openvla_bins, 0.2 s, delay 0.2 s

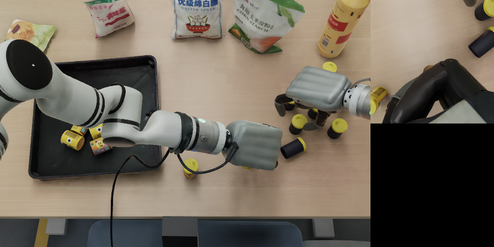R 226 -8 865, -26 66 71, -84 -52 18, 43, tips -21 90 126, -35 126 145, -32 75 86, -48 77 74, -62 75 62. L 130 63 849, 3 25 97, 96 26 -10, 26, tips 2 95 119, 20 121 143, 21 76 82, 37 80 72, 54 79 61. Camera 867, -3 -39 -92

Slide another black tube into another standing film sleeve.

131 127 128 128 130 129 122 128 128 128 128 128 128 128 128 128 128 128 128 128 128 128 133 130 127 146 141 137 60 128 128 128 128 128 128 128 128 128 128 128 128 128 128 128
